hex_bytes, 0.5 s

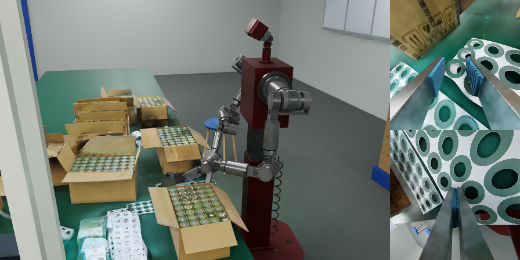R 61 900 1675, -21 85 -48, 29 52 81, 0. L -159 882 1607, -69 57 44, 65 22 73, 31. Camera 917, 0 34 94, 100 0 0

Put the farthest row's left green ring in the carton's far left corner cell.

800800800800800800FFF8838077A680280F7F9AD0
